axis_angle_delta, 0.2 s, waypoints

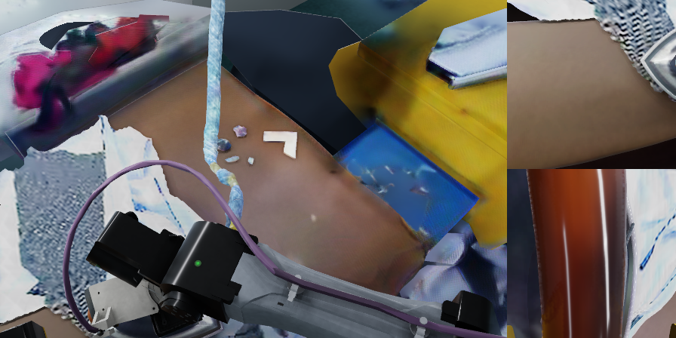R 337 86 192, 41 19 -89, 91 0 42, 63. L 272 277 306, 47 -1 -88, 0 -100 1, 93. Camera 76 50 805, 53 -21 -82, -36 -93 0

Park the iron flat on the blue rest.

right position: 0.2 0.2 0.2; rotation: 0.70 -0.71 -0.02 0.9; gripper: 6.4
left position: 0.0 0.0 0.0; gripper: 9.3
